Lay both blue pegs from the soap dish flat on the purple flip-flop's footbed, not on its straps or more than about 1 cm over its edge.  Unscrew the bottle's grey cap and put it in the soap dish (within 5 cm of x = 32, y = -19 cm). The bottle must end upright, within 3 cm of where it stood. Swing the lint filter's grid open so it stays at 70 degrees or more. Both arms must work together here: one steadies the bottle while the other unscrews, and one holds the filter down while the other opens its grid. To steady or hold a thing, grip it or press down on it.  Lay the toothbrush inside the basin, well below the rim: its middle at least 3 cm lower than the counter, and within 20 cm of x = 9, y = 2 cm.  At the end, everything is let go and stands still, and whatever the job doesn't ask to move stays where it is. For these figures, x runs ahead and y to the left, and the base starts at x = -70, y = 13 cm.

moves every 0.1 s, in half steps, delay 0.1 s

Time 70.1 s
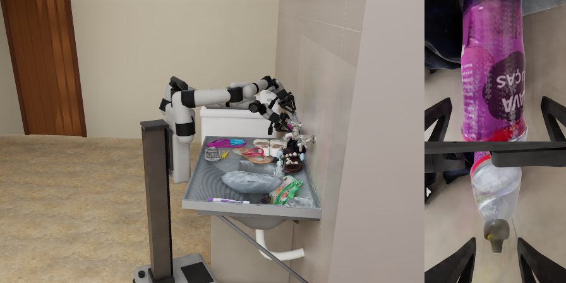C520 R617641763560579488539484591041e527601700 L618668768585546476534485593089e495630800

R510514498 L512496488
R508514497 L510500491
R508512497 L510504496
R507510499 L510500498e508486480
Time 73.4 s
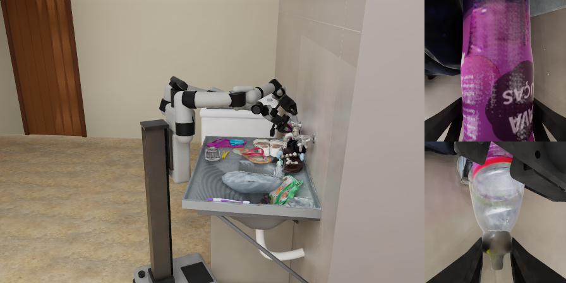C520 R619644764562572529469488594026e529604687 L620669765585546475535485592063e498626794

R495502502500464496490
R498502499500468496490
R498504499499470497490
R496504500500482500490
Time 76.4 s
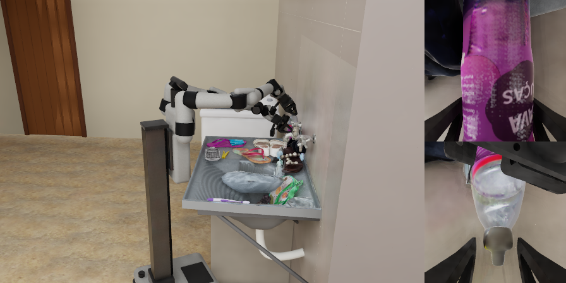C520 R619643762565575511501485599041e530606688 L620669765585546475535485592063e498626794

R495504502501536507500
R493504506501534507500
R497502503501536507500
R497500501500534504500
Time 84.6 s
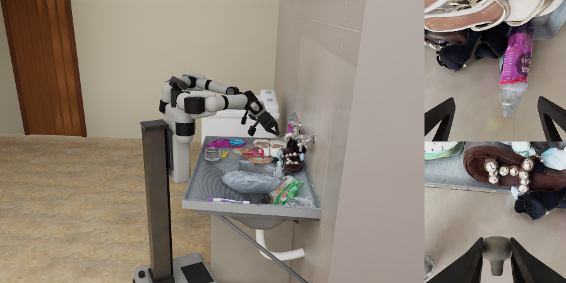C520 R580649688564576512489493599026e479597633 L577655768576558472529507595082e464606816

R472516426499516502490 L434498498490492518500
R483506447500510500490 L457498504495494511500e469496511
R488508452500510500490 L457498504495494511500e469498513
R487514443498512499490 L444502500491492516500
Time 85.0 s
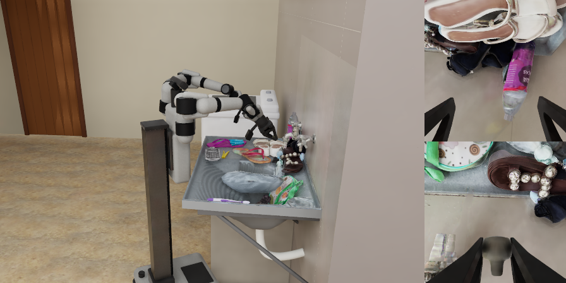C520 R577652677564577507497494600026e471598632 L566655767571564472525515596082e456603818

R484522424497516501490 L433498500489492517500
R490512450500510500490 L457492504494494510500
R498514452500510500490e485488505 L457498504495494513500
R499522439499512502490e489486506 L444502500491494516500
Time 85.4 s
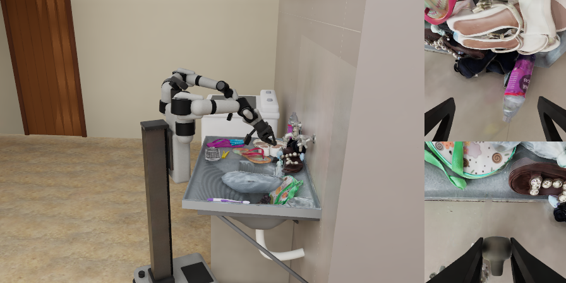C520 R575654666564576502503494600026e467598632 L557654766566568470519524595082e449601818

R497536419498518506490 L432498496490494518500
R494528448500512504490 L455498503495494513500
R504522448499510502490 L456498501495494513500e468500504
R513524438499512502490 L442500498491492516500e457500504
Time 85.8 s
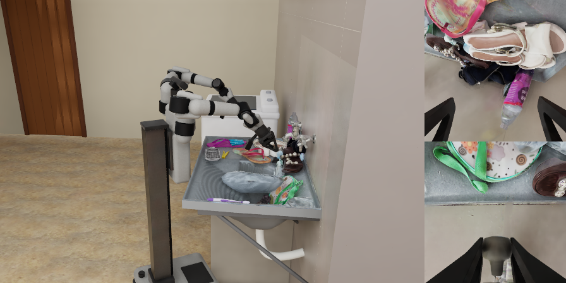C520 R576658655563577497510496599026e466596632 L546654766560573468513531594082e442599818

R514534426499516502490 L434498497489492517500
R506526455499510502490 L457498504494494510500
R510524461499508502490 L458494502495496511500
R521526448499510502490 L442498498491494516500
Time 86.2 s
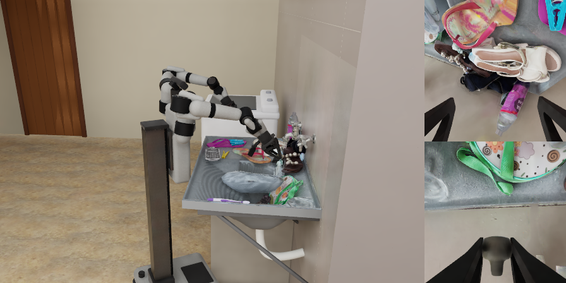C520 R578663644562578491518496598026e468596632 L536652765555576465506538592082e434598817

R526534433498514504490 L432498496491492518500
R515526459499508502490 L454500501495494513500
R515526463499506502490 L460504498495496511500
R521526450499510502490 L450510495492494514500
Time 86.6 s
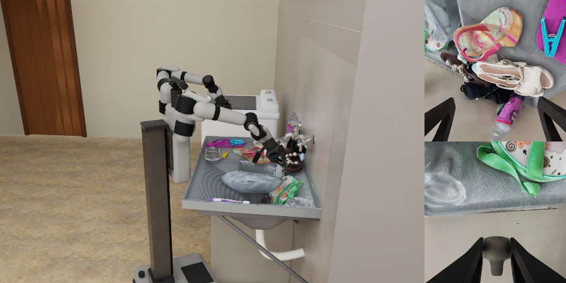C520 R582668633560579487525497597026e474597632 L526652764549579462499544590082e426597815

R525536435497514501490 L439512490489494517500
R517522459500508500490 L458506496493496512500
R518522462499506502490 L466514494495494511500
R523524449499510502490 L458526487492494514500
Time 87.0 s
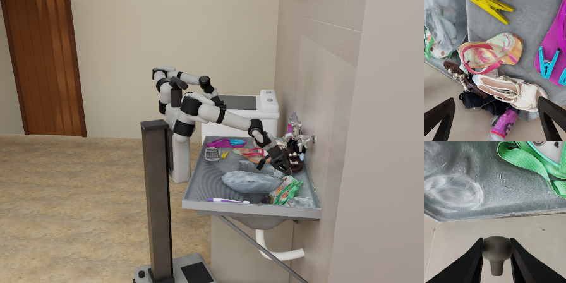C520 R586673622559579482532498595026e480599633 L517654762543581459492548587082e421597814

R523534438497512503490 L452532480489494517500
R516526461499508502490 L472518490494494510500
R519526465500506500490 L472526489495496511500e490494487
R524530453500508500490 L470538483492494514500e494496489
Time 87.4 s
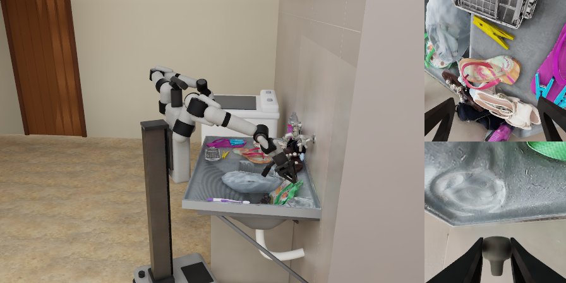C520 R590678612556579477538499593026e487601633 L509661759535583456484552584082e418598813

R523540445499512502490 L473536482493494512500
R515548463499508502490 L476532479492494510500
R513548484 L469542474490496513500
R508542490 L473538480491496511500
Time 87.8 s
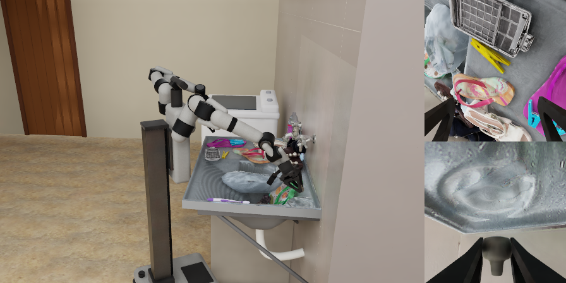C520 R594686604555580474543500590026e494605633 L503669754529583452476555580082e417598812

R505528493 L486524492496496505500
R503518493 L486518488496498505500
R504516495 L489518491496498505500e505492493
R502516496 L487520490496498505500e506490492
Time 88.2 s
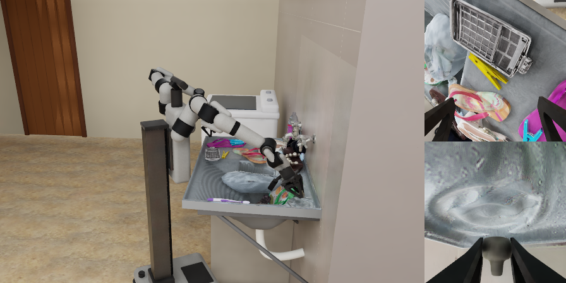C520 R595691602554580474543500590026e497607634 L499674752526582449471557577082e417599812

R501516498 L497510497
R502512496 L501506498500498500500
R500512496 L497508497
R499512497 L493512495498498504500
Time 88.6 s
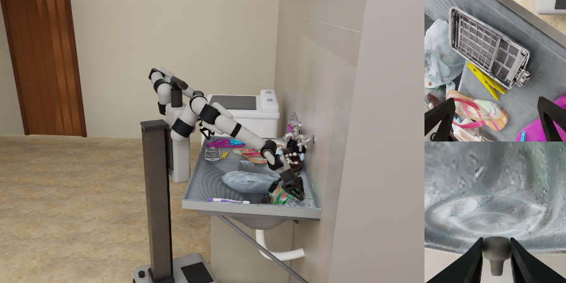C520 R595693602554580474543500590026e498608634 L498676751526582449470557576082e418598811

R499512497 L493512495
R499510497 L493512495498500504500e509488493
R499506497 L495508496e508488492
R501502498 L503498503
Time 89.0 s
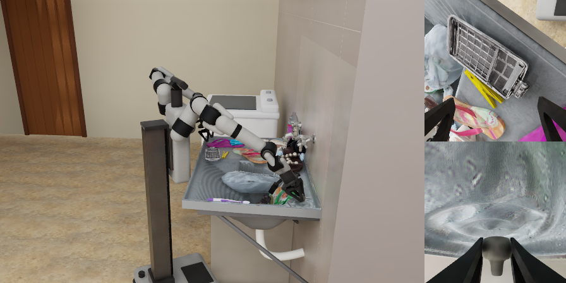C520 R596694602555580474543500590026e499609634 L496679750523582448468557576082e419598811

R499502497 L505496504
R499504497 L505496504
L505498504
L506498502
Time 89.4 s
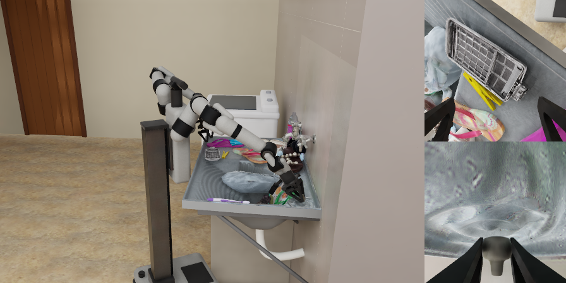C520 R596694602555580474543500590026e499609634 L496679750523582448468557576082e419597811

L504496502
hold
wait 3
R500498500500500500519
R500498500500500500519
